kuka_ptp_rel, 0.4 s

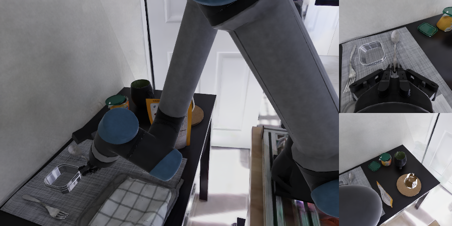R joints -175 -56 128 -196 -106 22, 567 119 41, 56 -22 -80, -37 -93 0, 13. Camera 173 506 536, 30 -79 -54, -94 -32 -6

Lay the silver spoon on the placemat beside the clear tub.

PTP_REL {A1 -0.01, A2 0.56, A3 0.05, A4 -0.68, A5 -0.03, A6 -0.04}
GRIP(33.1)
